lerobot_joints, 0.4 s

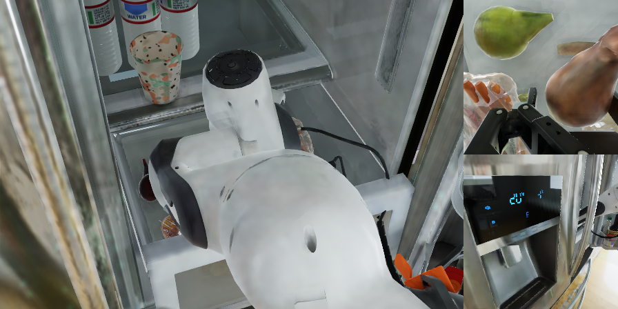R joints 6 30 -14 -96 -2 140 -9, 730 -98 49, 21 -17 -96, -6 98 -19, 74. Camera 136 107 801, 66 -19 -72, -27 -96 0
{"j1.pos": 6.3, "j2.pos": 30.1, "j3.pos": -14.0, "j4.pos": -96.4, "j5.pos": -1.7, "j6.pos": 139.7, "j7.pos": -8.6, "grip.pos": 84}

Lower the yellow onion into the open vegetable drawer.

{"j1.pos": 6.6, "j2.pos": 27.9, "j3.pos": -14.1, "j4.pos": -96.0, "j5.pos": -2.0, "j6.pos": 137.2, "j7.pos": -8.8, "grip.pos": 84}
